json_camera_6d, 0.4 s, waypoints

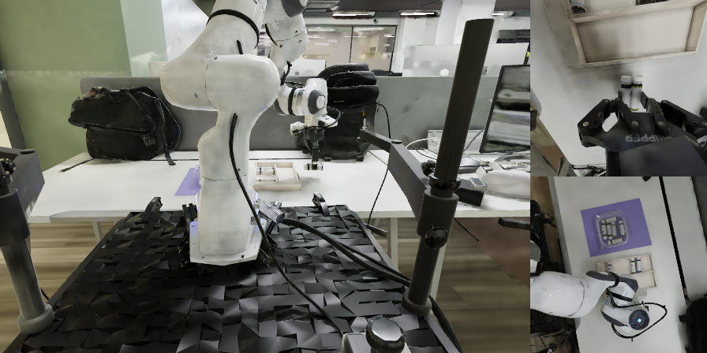R 206 -46 1240, 2 94 33, 11 -33 94, 44. Camera 443, 0 -94 -35
{"arm": {"position": [0.206, -0.046, 1.240], "rotation": [-0.993, -0.015, 0.113, 0.112, -0.332, 0.937], "gripper": 0.044}}

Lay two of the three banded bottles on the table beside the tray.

{"arm": {"position": [0.213, -0.022, 1.258], "rotation": [-0.996, -0.033, 0.086, 0.092, -0.339, 0.936], "gripper": 0.003}}
